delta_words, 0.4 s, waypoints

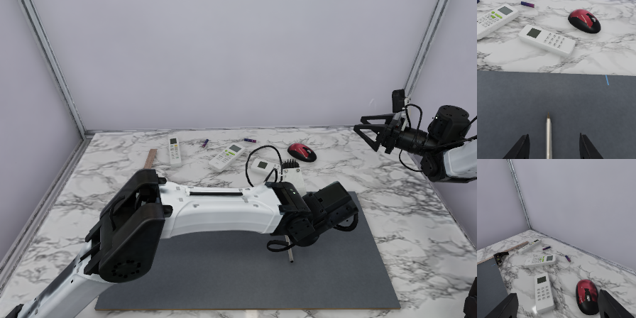R 314 445 651, -82 -1 57, 56 19 81, 67. L 115 548 473, 4 58 81, 100 -8 1, 41. Camera 656, -1 65 76, 100 1 0

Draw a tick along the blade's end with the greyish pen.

R right 0 open 1 L left 1 down 45 ccw 2 tipleft 4 close 1
